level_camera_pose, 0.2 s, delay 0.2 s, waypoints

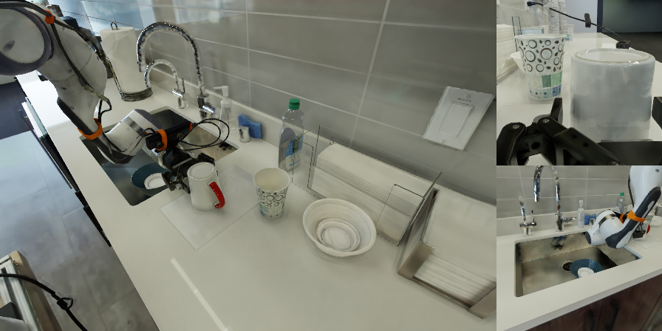R -139 436 489, 70 1 -72, -72 1 -70, 88. Camera 497, -3 62 79, 100 4 0
R465609372570501428428501430088

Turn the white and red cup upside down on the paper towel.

R451594385569500427427500431088
